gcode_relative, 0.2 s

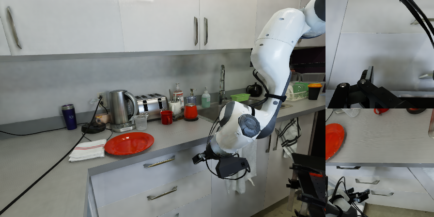R 565 63 -44, 54 -41 -74, 60 80 0, 88. Camera 368 707 383, 51 -83 -24, -86 -51 -7

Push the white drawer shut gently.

M2
